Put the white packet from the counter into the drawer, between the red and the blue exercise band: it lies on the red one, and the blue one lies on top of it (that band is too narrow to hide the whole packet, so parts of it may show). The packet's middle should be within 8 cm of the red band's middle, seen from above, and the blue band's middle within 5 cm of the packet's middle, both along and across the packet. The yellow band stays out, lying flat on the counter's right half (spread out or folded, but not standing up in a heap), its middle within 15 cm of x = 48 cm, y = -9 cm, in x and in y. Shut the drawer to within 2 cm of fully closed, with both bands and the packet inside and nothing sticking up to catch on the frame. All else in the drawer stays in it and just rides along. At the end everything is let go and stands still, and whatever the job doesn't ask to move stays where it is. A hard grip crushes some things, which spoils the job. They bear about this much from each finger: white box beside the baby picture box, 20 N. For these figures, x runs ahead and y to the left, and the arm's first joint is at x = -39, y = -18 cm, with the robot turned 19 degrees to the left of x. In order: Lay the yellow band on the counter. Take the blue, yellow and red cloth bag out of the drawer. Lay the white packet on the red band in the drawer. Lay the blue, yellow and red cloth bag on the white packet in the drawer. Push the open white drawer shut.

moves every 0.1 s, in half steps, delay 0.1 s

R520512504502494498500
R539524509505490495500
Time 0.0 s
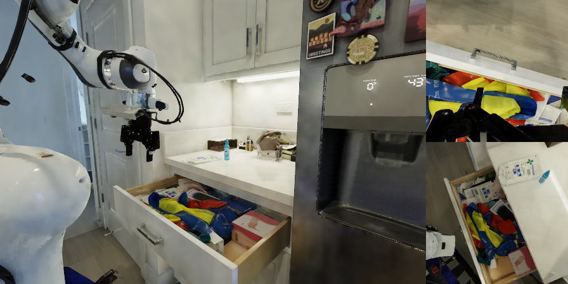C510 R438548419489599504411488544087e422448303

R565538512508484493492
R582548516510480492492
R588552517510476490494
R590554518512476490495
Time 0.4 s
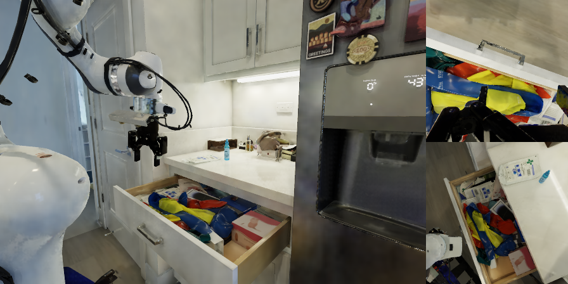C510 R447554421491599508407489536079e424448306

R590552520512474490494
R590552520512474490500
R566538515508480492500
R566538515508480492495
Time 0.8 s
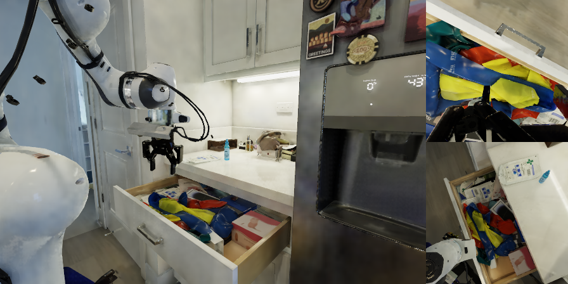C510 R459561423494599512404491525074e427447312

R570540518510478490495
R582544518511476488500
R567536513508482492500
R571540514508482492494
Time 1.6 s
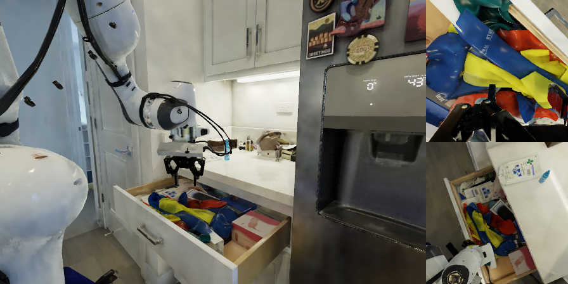C510 R479573426499598520400497506062e434448323

R571538524510480492495
R581542530512478492500
R570534528510482492500
R568532527508484493495
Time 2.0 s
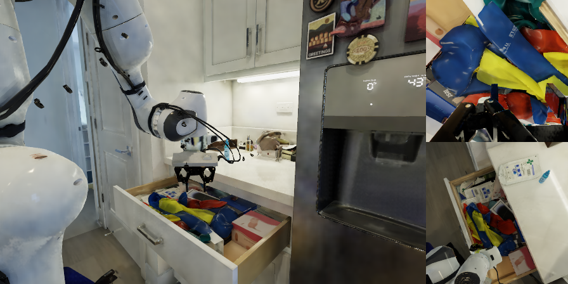C510 R488579427500597525400500497057e438449330

R561528528508484493495
R559524527510486494500
R556522525508488493500
R551518521508490493500
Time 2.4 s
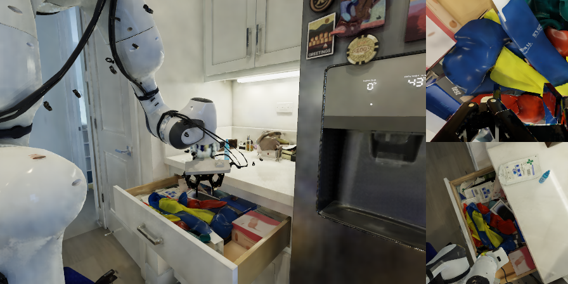C510 R494584429500596528400503491052e441451336

R541514519505490495500
R535510518505492495500
R533506519505492495500
R531506519505494495500
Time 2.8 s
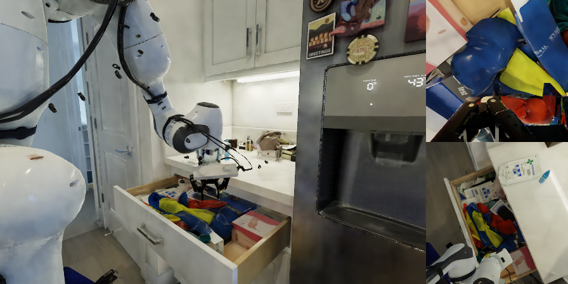C510 R498586429500596529401504487052e443452339

R531506519505494495500
R531506519505494495500
R525504518505496497500
R519500516505496497500
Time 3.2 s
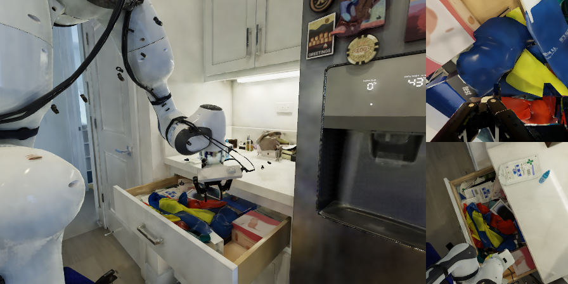C510 R501588430501596530401505485052e444453341

R515498516
R511496515
R511496515
R511496515
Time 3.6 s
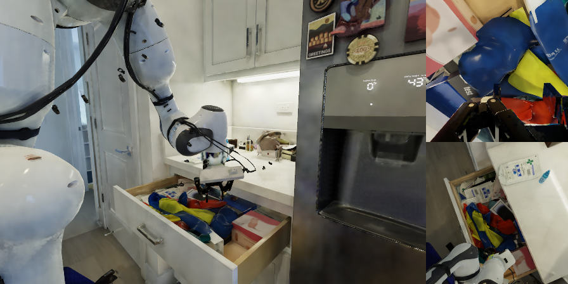C510 R502588430501595530401506484052e445453342

R510496512
R507498508
R503500503
hold
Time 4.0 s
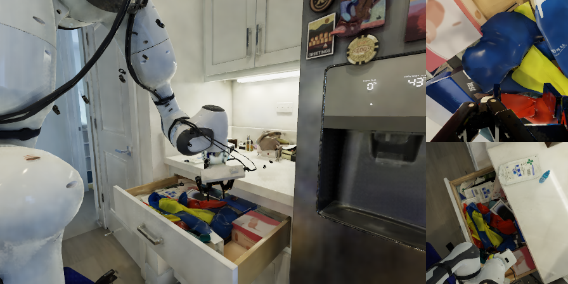C510 R503587432501595531402507484052e445453342

hold
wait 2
R499522506
R499544514
R500566520
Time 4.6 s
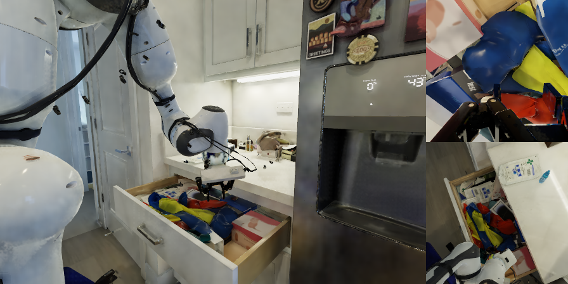C510 R502589432501595532402507484052e446455345

R501574523
R505572522
R506550518
R507538516
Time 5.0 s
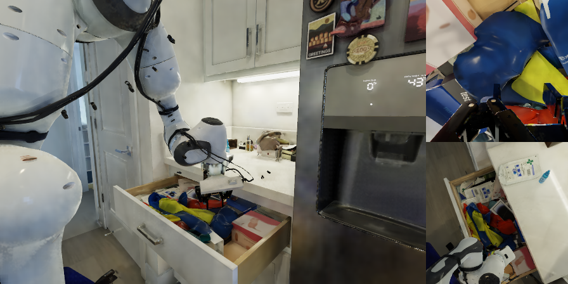C510 R502599435501595531402507484052e449458351

R507528516
R505524513
R504520511
R504520511
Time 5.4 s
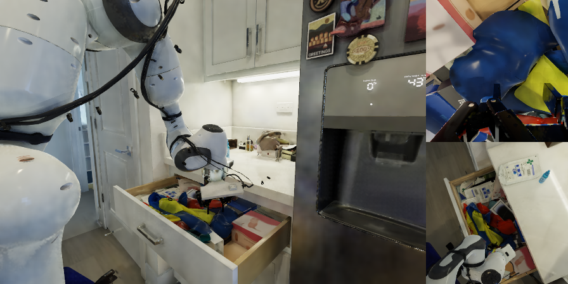C510 R502603436501595531402507484052e452461355

R504518509
R504518509
R504518509
R504516509
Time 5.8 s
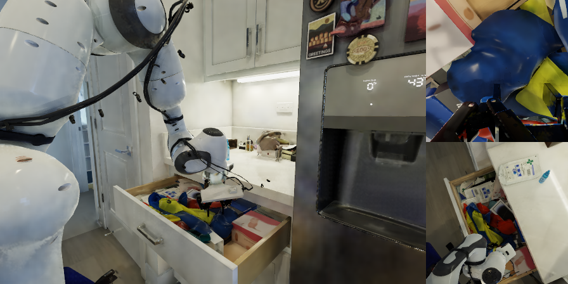C510 R502606437501595531402507484052e453463357

R503510507
R501508504
R501508504500500500460
R502506502500500500460
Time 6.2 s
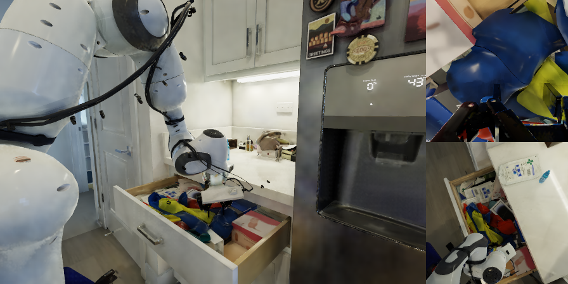C510 R503607438501595532402507484049e454463357

R502506502500500500460
R504508499498500500461
R505508497498500500471
R499510496498500500481
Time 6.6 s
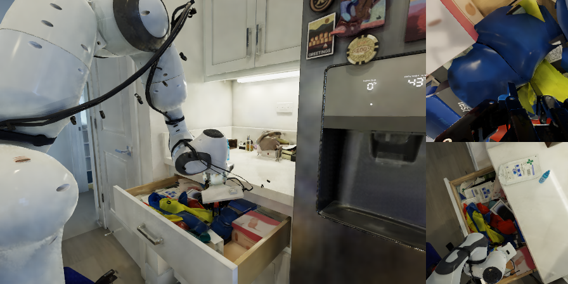C510 R504606439502595532401507484010e454464358

R493508494498498502490
R493506496498500502491
R493504496498500500491
R493502496
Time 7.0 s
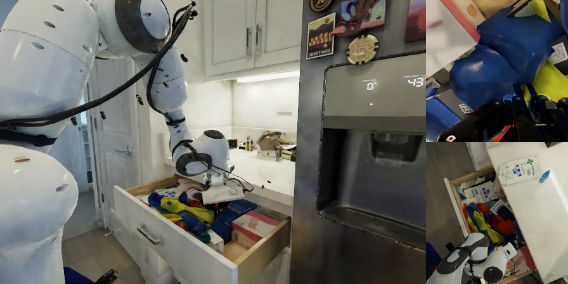C510 R503607439502595532402507484009e454464358

R495502497
R495502497
R495502497
R495502497
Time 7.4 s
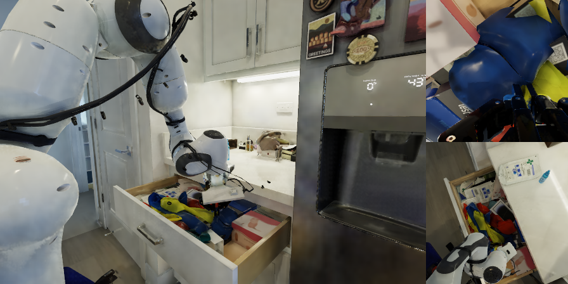C510 R503607439502595532402507484009e454464358

R495502497
R495500495
R497500495
R497500495
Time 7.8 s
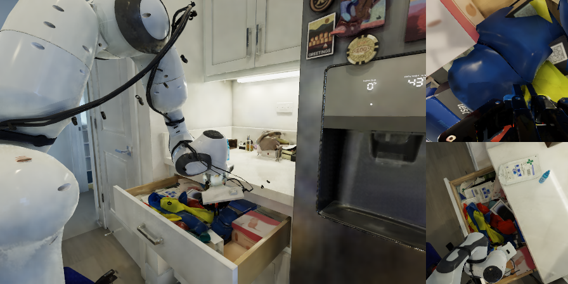C510 R503607439502595531402507484009e454464358

R497500495
R497500495
R499500496
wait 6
R494476499
R487452501
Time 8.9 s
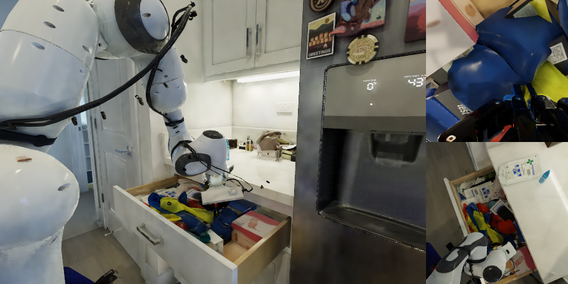C510 R503608438502595531402508484009e453464358

R480420506
R474392508
R469368510503500505492
R469352510505502505492
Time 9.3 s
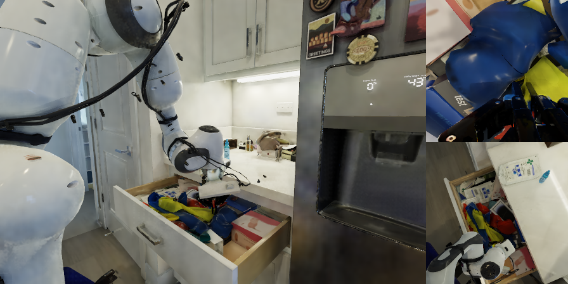C510 R500601440503596529402508483009e449460355

R465338511505506503492
R458330513506510501492
R451324516506512501492
R464364506505510503492
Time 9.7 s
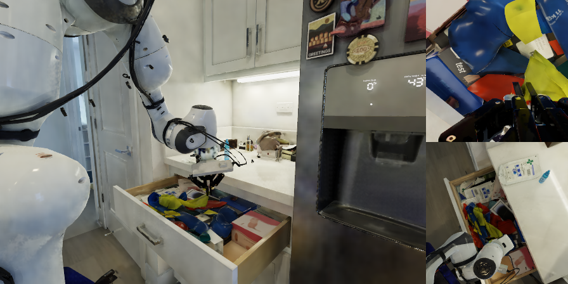C510 R494582445505595529401509486009e443454345

R464364506505512503492
R464360506504512501492
R458344515502514498492
R452326522504514499492
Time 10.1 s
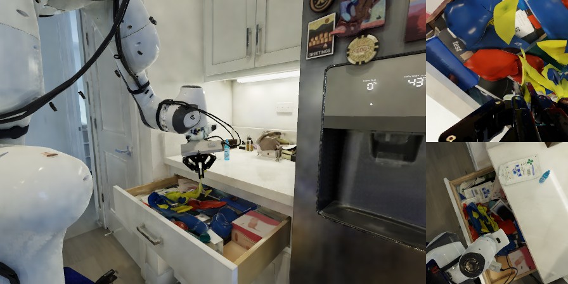C510 R487567447506595530401510491009e438450335

R467358517504512501492
R471356518504512501492
R477352520502514498492
R476336527502514498492
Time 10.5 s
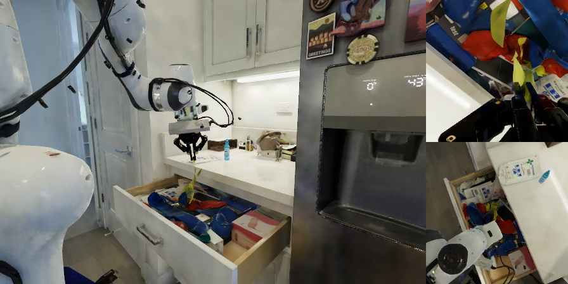C510 R480550451508595530401510497009e435448327

R481318533503516497492
R491354523502512498492
R499352522500512498492
R503348523501514496492
